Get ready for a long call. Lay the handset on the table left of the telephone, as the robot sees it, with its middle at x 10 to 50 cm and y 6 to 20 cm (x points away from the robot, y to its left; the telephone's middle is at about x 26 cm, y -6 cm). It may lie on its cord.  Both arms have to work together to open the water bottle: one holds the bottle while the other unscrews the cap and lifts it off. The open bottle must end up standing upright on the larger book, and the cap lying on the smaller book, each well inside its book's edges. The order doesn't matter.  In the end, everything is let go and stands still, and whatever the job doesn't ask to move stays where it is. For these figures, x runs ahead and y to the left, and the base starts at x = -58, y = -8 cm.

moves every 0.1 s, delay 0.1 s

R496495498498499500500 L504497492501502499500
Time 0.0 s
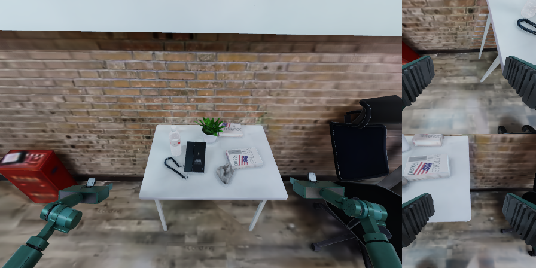C542 R617690379501565576600500498080e618643251 L385696374502569573600501497080e381643248 E500543

R493490497497499500500 L509493486503504498500
R488483496495499500500 L514490475505507498500
R485478495494498500500 L518486466506510498500
R480472494492497499500 L522484457506512497500
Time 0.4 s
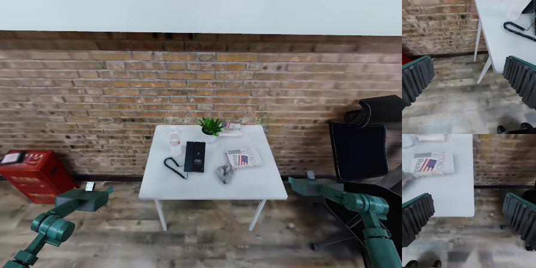C542 R611683376499571571600499502080e615643256 L392691364512563577599499486080e375641235 E500543

R476468492490497499500 L524483452507513496500
R474465492490497499500 L524482450508513497500
R472465492490496499500 L524482451507513497500
R472464492490496500500 L524482451507513496500
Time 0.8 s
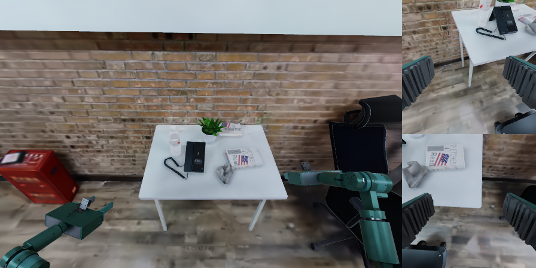C542 R601671373497580560600498507080e611642266 L401683346528554579595498468080e365633217 E500543

R473463492490497500500 L524481451508513497500
R474465492490497499500 L524482451508513497500
R475466493490497499500 L523482452507513497500
R480472495492497500500 L520484459506512497500
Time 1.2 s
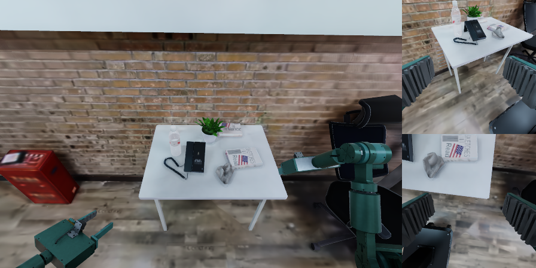C542 R589656368495589546599499514080e605636284 L413675324547542577586498449080e353620203 E500543

R484478496495498500500 L517487466506510497500
R488484497496499500500 L511491476504507498500
R492488498497499500500e500490516 L507494483502504499500
R497493500e503494509 L504497492
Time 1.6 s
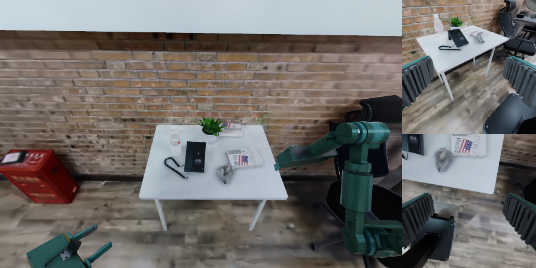C542 R581647366493592537598500518080e601630295 L420669309560534573578500437080e346611199 E500543

R500498501
L499500503
L499500503
L499501502
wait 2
R501507500e500507501 L500507501e500508501
R500514500e500514501 L500514501e500514501
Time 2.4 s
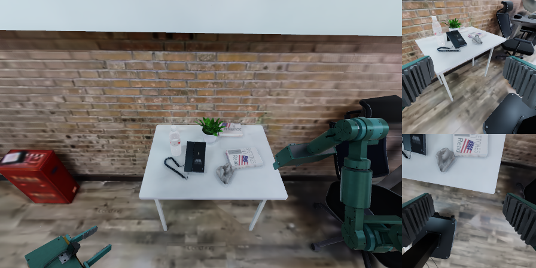C542 R581646366493592537598500518080e601630297 L420669309560534573577500436080e345611198 E500543

R500518500e500517500 L500518500e500518500
R500517500e499519503 L500516500e498519499
R500518500e499520503 L500519500e498521499
R500518500e500519502 L500519500e500519500
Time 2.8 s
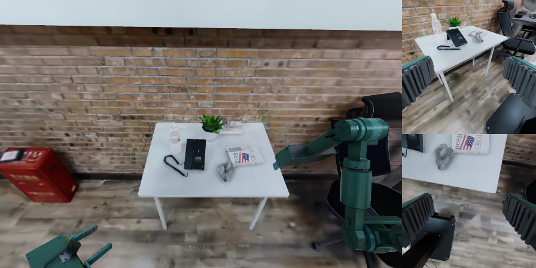C542 R581647366493593537598500518080e601629296 L420668309560534573577500437080e345611198 E500543

R500518500e500517501 L500518500e500518500
R500516501e499519504 L500517499e499519499
R500518500e499520504 L499518500e499521499
R500518500e500519502 L499518500e499519500
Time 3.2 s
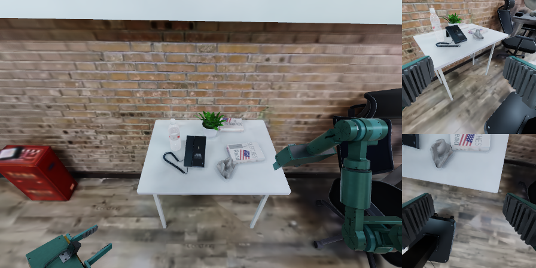C542 R581647366493593537598500518080e601629296 L420668309560534573577500437080e345611199 E500543

R500518500e500518501 L500518500e500518500
R500518500e500517500 L500519500e500518500
R500516500e499519504 L500517500e499520499
R500512500e499514504 L500512500e499515499
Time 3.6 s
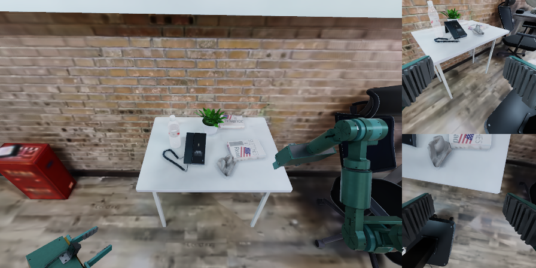C542 R581647366493593537598500518080e601628296 L420669309560534573577500436080e345609198 E500543

R500507500e500507501 L500507500e499507500
R501503500e500503501 L500503500e499504500
R500503500e500504502 L499503500e499504500
R500503500e499504503 L500503500e499505499
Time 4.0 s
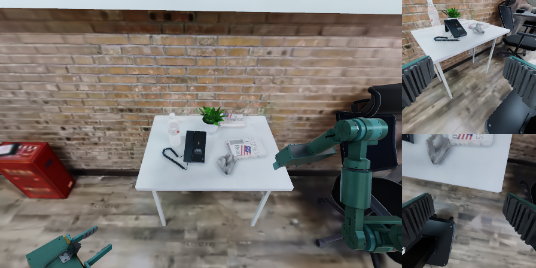C542 R581647366493592537598500518080e601630296 L420669309560534573577500437080e345611198 E500543

R500503500e499505503 L500504500e499506499
R500503500e500506504 L500504500e499506499
R500503500e500506505 L500503500e498507499
R500504500e500505502 L499504500e499505500
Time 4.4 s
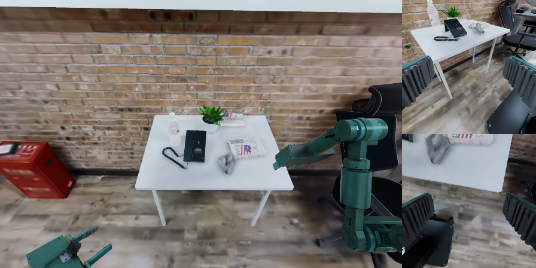C542 R581647366493593537598500518080e601629296 L420668309560533573577500437080e345610198 E500543

R500503500e499503501 L500503500e500504500
R500503500e499504502 L500503500e500504500
R500503500e500504503 L500503500e499505500
R500503500e500505503 L500504500e499505499
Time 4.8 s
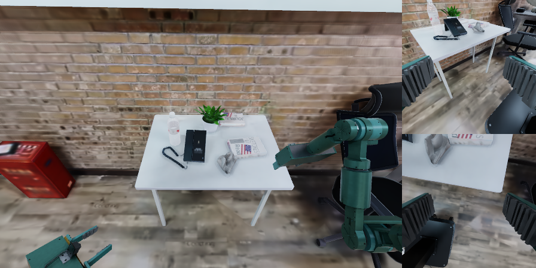C542 R581647366493592538598500518080e601630296 L420670309560534573577500437080e345611198 E500543

R500503500e499505504 L499504500e499506499
R500503500e499506505 L500503500e499506499
R500504501e500504502 L500504500e500505500
R500502501e500503501 L500503500e500503500
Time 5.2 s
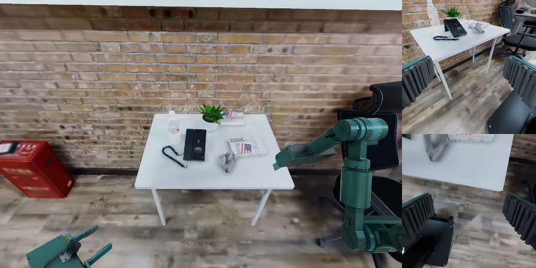C542 R581647366493593537598500518080e601629296 L420668309560534573577500436080e345611198 E500543

R501503500e500503501 L500503500e500504500
R501503500e500504502 L500503500e499505500
R500503500e499504503 L500503500e499505500
Re499504503 L500502500e499505499
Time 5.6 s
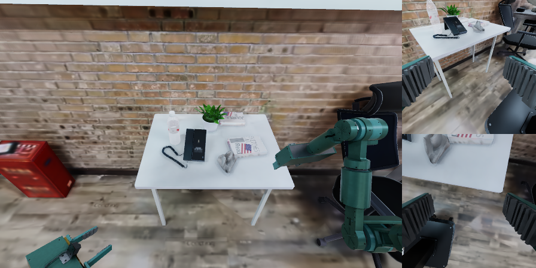C542 R581647366493592538598500518080e601629296 L420670309560535572577500437080e345611198 E500543

Re499504504 Le499504499
Re500503504 Le498504499
Re500503504 Le498504499
Re499503504 Le499504499
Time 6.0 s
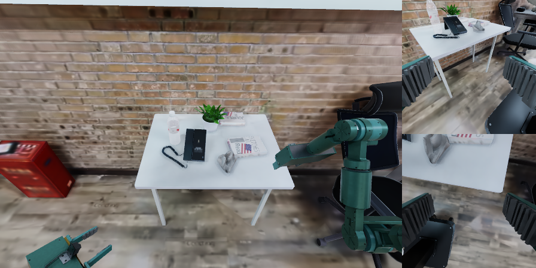C542 R581647366493592538598500518080e601630296 L420670309560535572577500437080e345611198 E500543

Re499503504
Re500503504
Re500503504
Re499503504
B505500499
B510499498
B515499498
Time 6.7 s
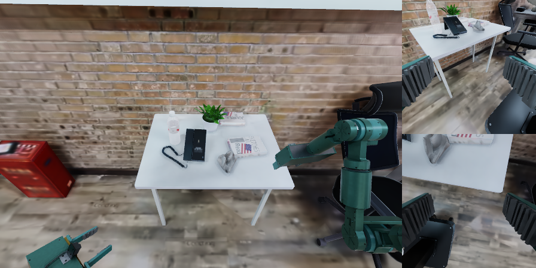C542 R581647366493592538598500518080e601630297 L420670309560535572577500436080e345611199 E500543

B518499498
B519498498
B519498498
B519498498
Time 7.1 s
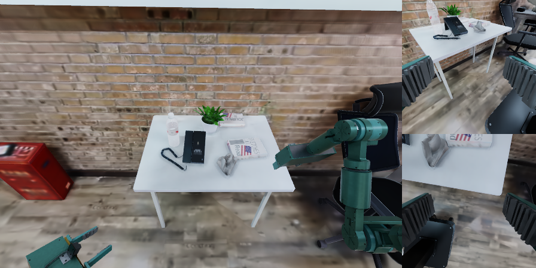C542 R581647366493592538598500518080e601630296 L420670309560535572577500436080e345611198 E500543

B519498498
B519498498
B519498498
B519498497
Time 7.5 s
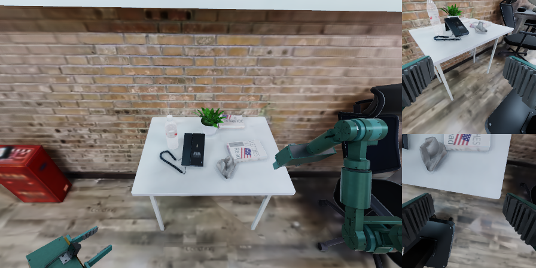C542 R581647366493592538598500518080e601630296 L420670309560535572577500436080e345611199 E500543

B519498497
B519498498
B519498498
B519498498
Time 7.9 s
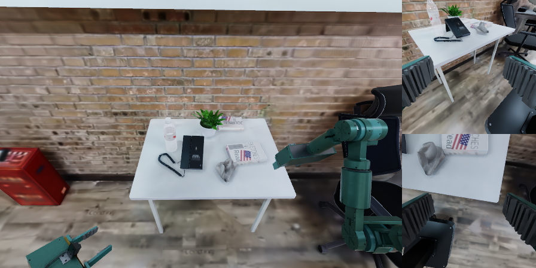C542 R581647366493592538598500518080e601630296 L420670309560535572577500436080e345611199 E500543

B519498498
B519498498
B519498498
B519498497
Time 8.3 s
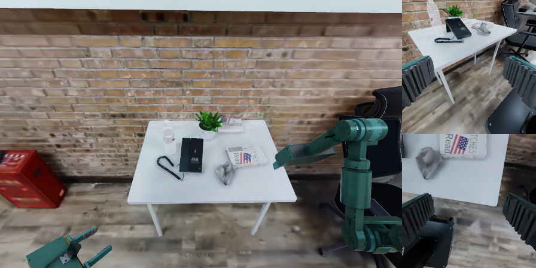C542 R581647366493592538598500518080e601630296 L420670309560535572577500436080e345611199 E500543

B519498497
B519498497
B519498498
B519498498
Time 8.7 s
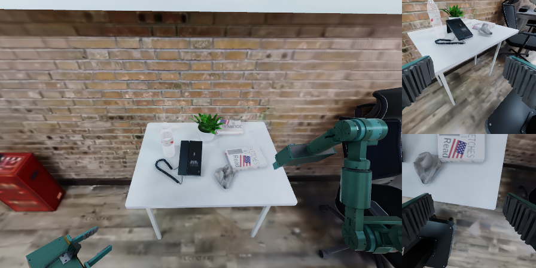C542 R581647366493592538598500518080e601630296 L420670309560535572577500436080e345611198 E500543

B519498498
B519498498
B519498498
B519498498
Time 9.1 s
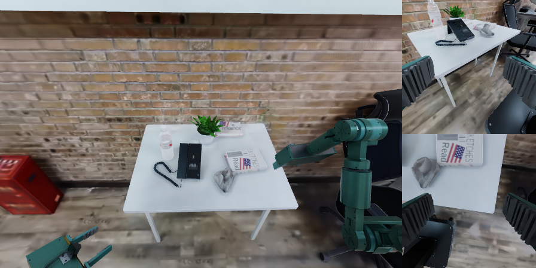C542 R581647366493592538598500518080e601630296 L420670309560535572577500436080e345611198 E500543

B519498498
B519498497
B519498497
B519498497
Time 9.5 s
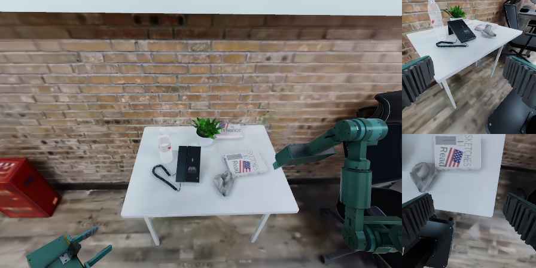C542 R581647366493592538598500518080e601630296 L420670309560535572577500436080e345611198 E500543

B519498498
B519498498
B519498498
B519498498
